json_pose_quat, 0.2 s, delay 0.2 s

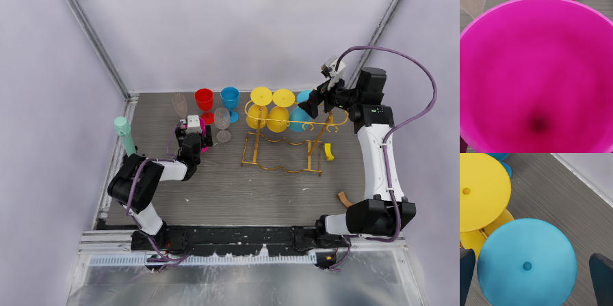R 389 -242 363, 72 62 -32, 68 -72 13, 86. L 422 176 110, 97 6 -25, 6 -100 0, 87. Camera -162 11 973, 49 2 -87, -1 -100 -3
{"right": {"position": [0.389, -0.242, 0.363], "rotation": [0.165, -0.742, -0.334, -0.557], "gripper": 0.086}, "left": {"position": [0.422, 0.176, 0.110], "rotation": [0.018, -0.792, -0.025, -0.610], "gripper": 0.087}}

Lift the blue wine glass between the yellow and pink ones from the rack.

{"right": {"position": [0.391, -0.239, 0.351], "rotation": [0.170, -0.751, -0.325, -0.549], "gripper": 0.087}, "left": {"position": [0.421, 0.176, 0.108], "rotation": [0.020, -0.795, -0.023, -0.606]}}
